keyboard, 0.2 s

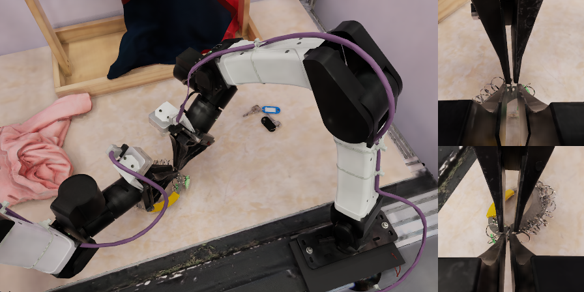R -90 628 340, -58 52 -63, -74 -1 67, 6. L -107 629 323, 71 10 69, 70 2 -72, 13. Camera 724, -1 85 52, 100 1 0

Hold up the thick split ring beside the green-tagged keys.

R> x6 L> f1 x1
